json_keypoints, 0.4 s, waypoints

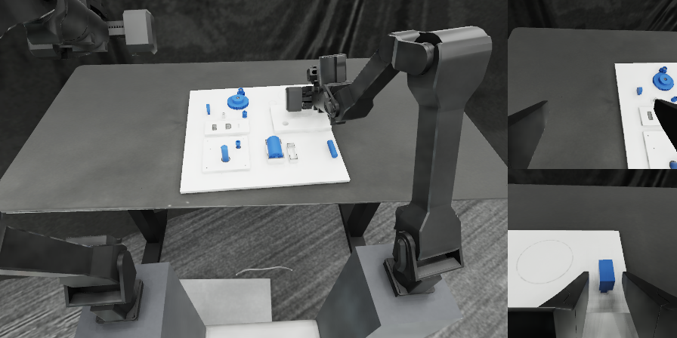R 511 -190 36, 87 0 -49, 0 -100 0, 27. L 357 245 276, 75 -1 -66, -1 -100 0, 86. Camera -171 32 533, 65 -4 -76, -8 -100 -1
{"right": {"points": [406.6, -190.1, 95.2, 511.2, -166.5, 36.4, 511.2, -213.3, 36.3]}, "left": {"points": [267.1, 246.1, 355.5, 356.7, 191.9, 276.5, 357.7, 297.9, 276.0]}}

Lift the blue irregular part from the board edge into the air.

{"right": {"points": [406.8, -190.6, 89.3, 511.1, -166.5, 30.2, 511.3, -213.3, 30.1]}, "left": {"points": [267.0, 246.0, 355.4, 356.7, 191.9, 276.4, 357.8, 297.9, 276.2]}}
